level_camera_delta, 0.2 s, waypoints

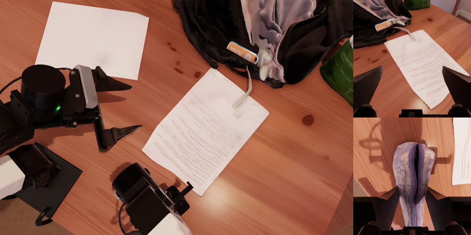R -29 682 -71, 2 99 -14, 77 7 64, 41. L -94 568 155, 83 52 20, 28 -8 -96, 88. Camera 753, 0 97 23, 100 0 0

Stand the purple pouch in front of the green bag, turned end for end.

R502497501500501500459 L500500500
